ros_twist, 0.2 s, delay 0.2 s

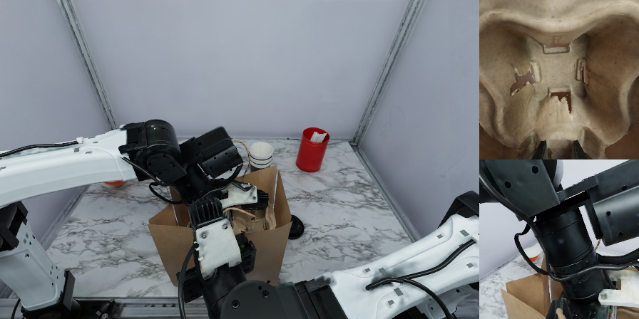R 34 64 341, 90 44 1, 44 -90 -1, 3. L 116 26 221, 7 -40 -91, -100 0 -7, 21. Camera -176 7 647, 77 -1 -64, 0 -100 2

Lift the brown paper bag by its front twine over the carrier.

right_twist: {linear: {x: 0.000, y: 0.000, z: 0.000}, angular: {x: 0.00, y: 0.00, z: 0.00}}
right_gripper: {position: 0.000}
left_twist: {linear: {x: -0.006, y: 0.010, z: -0.140}, angular: {x: 0.47, y: 0.04, z: 0.04}}
left_gripper: {position: 0.000}
